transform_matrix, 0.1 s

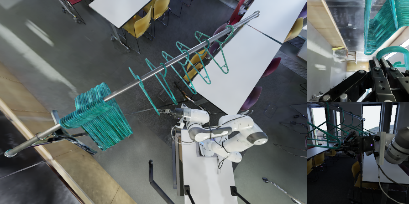R 629 -343 645, 99 -12 -3, 3 -1 100, 6. Camera 665 -274 1329, 0 -19 -98, -100 -1 0
matrix: 0.121 0.030 0.992 0.629 0.993 -0.007 -0.121 -0.343 0.004 1.000 -0.031 0.645; gripper: 0.006

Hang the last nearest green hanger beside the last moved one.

matrix: 0.136 0.002 0.991 0.624 0.991 0.002 -0.136 -0.341 -0.002 1.000 -0.002 0.648; gripper: 0.000
